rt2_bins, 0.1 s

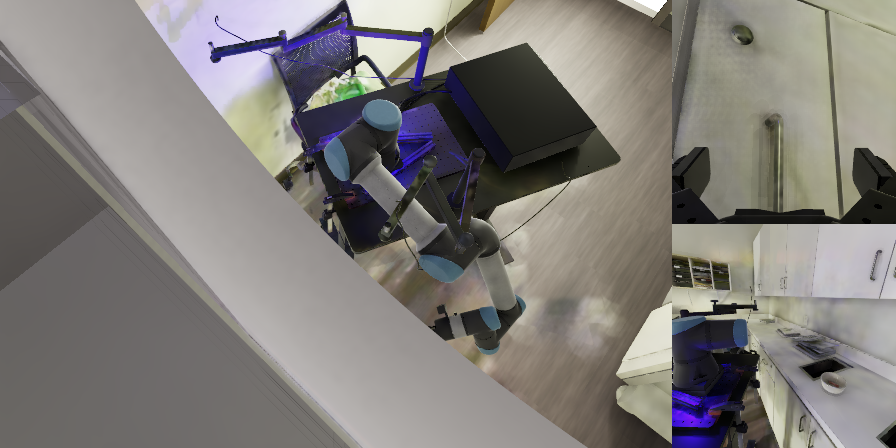R 117 557 94, 92 -19 -35, -38 -19 -90, 85. Camera 447 748 1608, -16 -40 -90, -93 37 0

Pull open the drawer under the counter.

0 128 128 128 128 128 128 0
